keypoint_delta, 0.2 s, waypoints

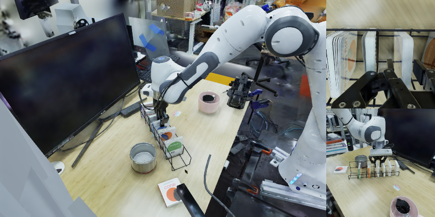R -12 710 763, -1 100 0, 41 0 -91, 33. Camera 798, 0 63 78, 100 0 0

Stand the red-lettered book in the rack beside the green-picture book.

R500500500498500504502500496
